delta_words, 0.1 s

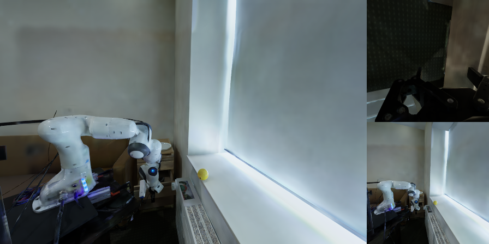R -265 778 933, -13 91 39, -25 -41 88, 89. Camera 835, 0 13 99, 100 0 0

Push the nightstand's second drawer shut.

R down 15 away 25 tipnear 2 cw 2 tipright 1
